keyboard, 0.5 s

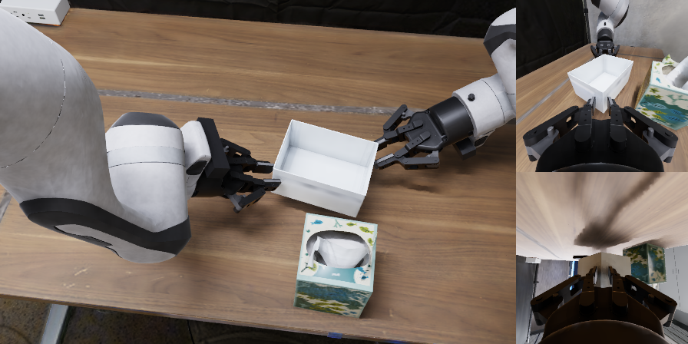R 218 701 487, -89 37 -27, 30 2 -95, 24. L 15 689 434, 81 51 29, 31 4 -95, 25. Camera 796, 0 84 54, 100 0 0

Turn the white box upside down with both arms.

R> d37 r14 s24 k1 e13 j7 L> d32 r13 w21 i1 e13 l10
